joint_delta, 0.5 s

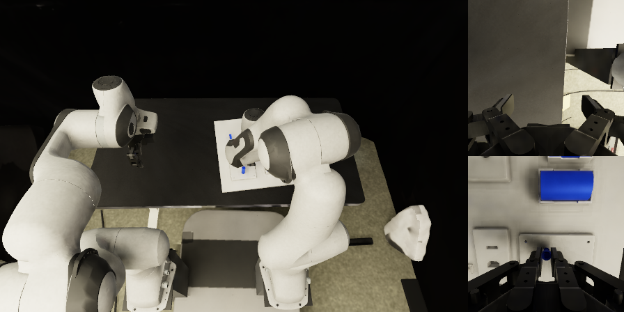R joints 12 12 2 -148 -2 160 55, 429 -140 45, 0 0 -100, -99 -10 0, 12. L joints -1 -40 1 -154 1 112 44, 324 250 297, -4 1 -100, -100 0 4, 85. Camera -182 -46 1140, 50 -2 -86, -3 -100 1

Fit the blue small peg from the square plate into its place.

R500500500500500500500512
